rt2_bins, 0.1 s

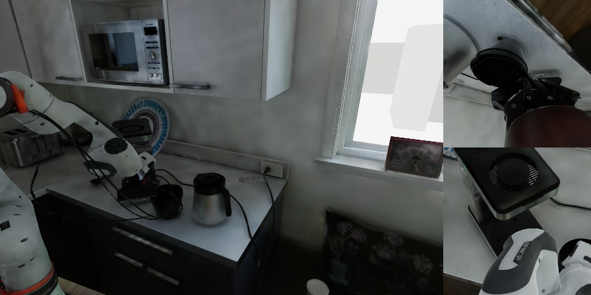R 467 -72 102, 51 10 -85, -39 91 -12, 5. Camera -311 -723 696, 86 35 -37, 37 -93 -2

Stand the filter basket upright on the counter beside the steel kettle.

0 128 128 128 128 128 128 254
